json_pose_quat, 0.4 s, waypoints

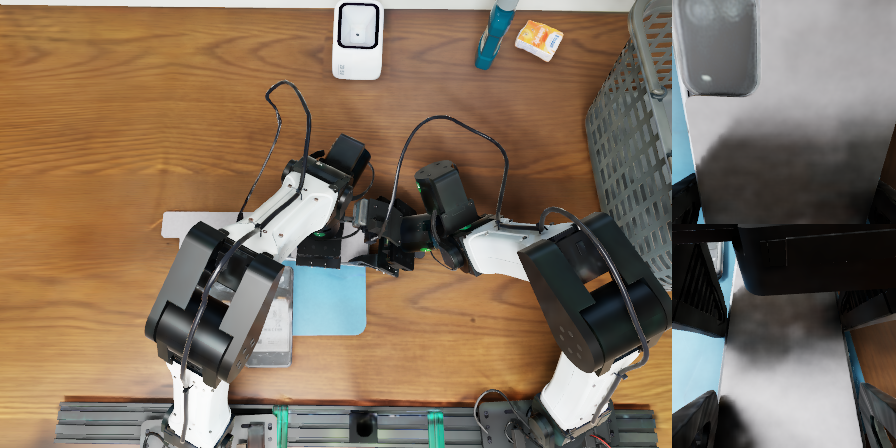R 298 12 25, 11 81 -58, 99 -14 -2, 68. L 306 71 16, 0 1 -100, 99 -14 0, 76. Camera 41 60 919, 31 -1 -95, -5 -100 0
{"right": {"position": [0.298, 0.012, 0.025], "rotation": [0.307, -0.673, -0.579, -0.342], "gripper": 0.068}, "left": {"position": [0.306, 0.071, 0.016], "rotation": [0.005, -0.754, -0.657, -0.004], "gripper": 0.076}}

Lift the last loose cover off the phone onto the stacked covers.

{"right": {"position": [0.299, 0.013, 0.033], "rotation": [0.304, -0.667, -0.581, -0.354], "gripper": 0.057}, "left": {"position": [0.306, 0.070, 0.013], "rotation": [0.008, -0.754, -0.657, 0.002], "gripper": 0.062}}
